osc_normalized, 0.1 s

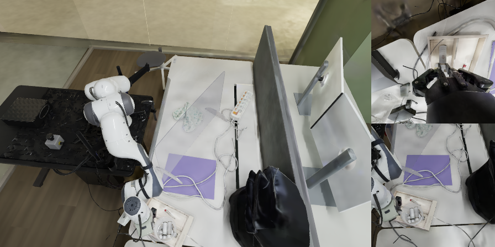R 637 344 58, 2 9 -100, -94 35 1, 21. Camera 823 548 1266, -58 -6 -81, -11 99 0

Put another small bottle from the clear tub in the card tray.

[0.001, 0.001, 0.016, 0.000, 0.000, 0.000, 0.21]
